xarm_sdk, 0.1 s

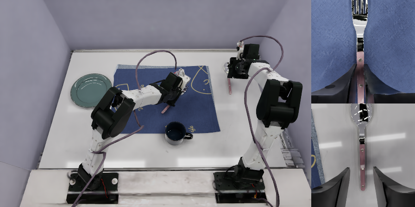R 515 -370 72, 63 -5 -78, -8 -100 0, 43. L 392 -48 21, 46 -40 -79, -65 -76 0, 11. Camera -110 45 858, 50 0 -87, -1 -100 0
right.set_servo_cartesian([515.0, -369.9, 72.0, -179.9, -38.9, -4.8])
right.set_gripper_position(382)
left.set_servo_cartesian([391.5, -47.6, 21.0, -179.8, -37.6, -40.9])
left.set_gripper_position(103)

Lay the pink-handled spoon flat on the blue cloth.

right.set_servo_cartesian([515.2, -369.8, 72.1, -179.9, -38.9, -4.8])
right.set_gripper_position(381)
left.set_servo_cartesian([392.4, -48.4, 54.8, -180.0, -38.5, -40.5])
left.set_gripper_position(0)
